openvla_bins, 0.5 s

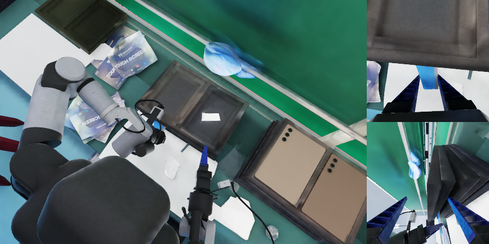R 85 113 917, 18 -94 30, 0 31 95, 103. L -114 46 1004, 17 -5 98, 90 42 -14, 47. Camera 1068, 0 -29 -96

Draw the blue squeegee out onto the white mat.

129 126 122 128 128 128 255 128 128 128 128 128 128 8
